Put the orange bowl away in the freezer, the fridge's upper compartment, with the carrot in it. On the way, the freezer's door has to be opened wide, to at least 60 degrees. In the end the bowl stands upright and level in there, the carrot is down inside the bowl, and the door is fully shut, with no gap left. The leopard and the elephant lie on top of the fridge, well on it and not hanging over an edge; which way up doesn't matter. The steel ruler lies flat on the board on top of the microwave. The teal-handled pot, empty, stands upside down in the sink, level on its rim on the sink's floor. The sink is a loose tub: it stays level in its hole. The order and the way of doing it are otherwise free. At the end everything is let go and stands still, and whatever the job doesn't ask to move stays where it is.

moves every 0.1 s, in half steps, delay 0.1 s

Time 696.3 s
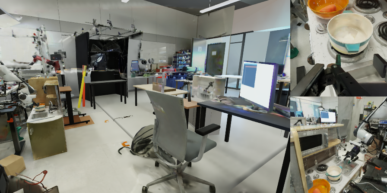C513 R124645735475555580596501529056e074510669

R496498499
R496498499
R501518527504500499500
R508540552508502497500
R508554574508502497500
R508570586506502500500
R494568572
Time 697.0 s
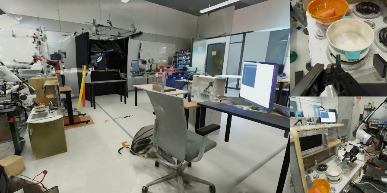C513 R122645741475552582596500529056e075511669

R484558557497500499500
R490544531
R501532515495502498500
R508526504494502496500
R511524500495502498500
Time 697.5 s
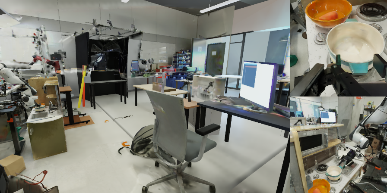C513 R119650749473551582595501530056e077516673

R509524501495502498500
R509522501495502498500
R507522502
R506518504
R504514505
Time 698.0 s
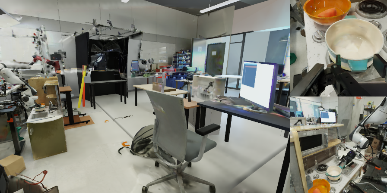C513 R119652749474553581595501530056e077517673

R505508502
R506504500
R506500498
R503498497
hold
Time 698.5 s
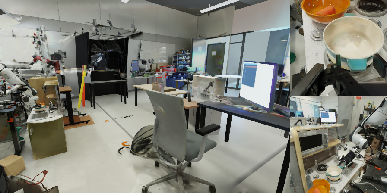C513 R120653750475553581596500529056e077518674

hold
hold
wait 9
R498496501502500499460
R498496501502500499460
R500496500500500500460
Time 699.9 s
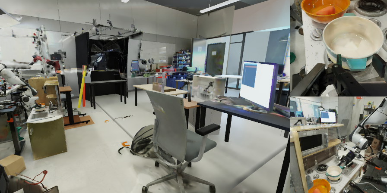C513 R120653750475553581596501529049e077518674

R499498498500500500460
R499498498500500500465
R499498498500500500466
R499498498500500500466
R490464489498498501490
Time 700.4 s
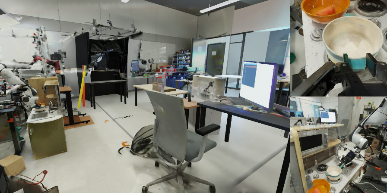C513 R120653750475553581596501529034e077516674

R481432477497496503490
R473398473477496496490
R469374473457494488490
R468364471438496482490
R468364469422496477490
R471376461414494474490
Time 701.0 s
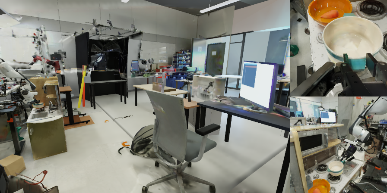C513 R119638747476565572595500532034e069499679

R477388453413494472490
R486404443416494467490
R495420438419492463490
R502440429424490460490
R510452426427488458490
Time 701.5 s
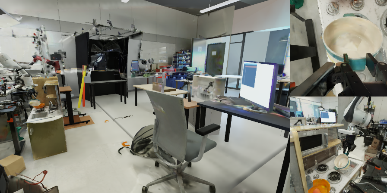C513 R117619739486595527592502539034e047475696

R520470425431486457490
R527480427434484458490
R545504441434484458490
R560524455432482459490
R574554475433482456490
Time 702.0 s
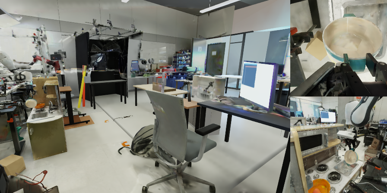C513 R120615723509597479588502548034e037471705

R585582488435482455490
R596608506434484454490
R601626521436486453490
R605636532438486452490
R606642540440486452490
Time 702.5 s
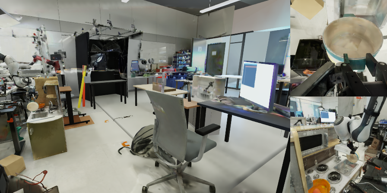C513 R130626718534576445584501554033e041485726

R591642540449488459490
R572640536458490466490
R548630527474492480490
R528620520486496490490
R508608523503498503490e518594515
